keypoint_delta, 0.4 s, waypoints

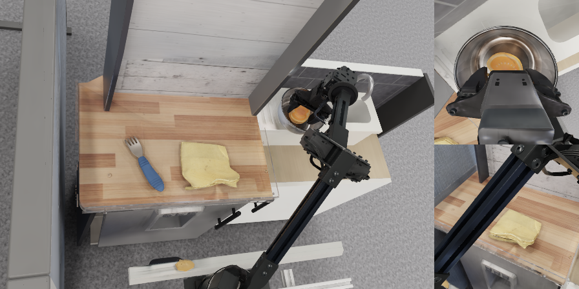R 447 683 450, -2 100 -2, 93 1 -37, 50. Camera 720, 29 86 42, 95 -32 0

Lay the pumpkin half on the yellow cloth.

R498450501497499504506500502
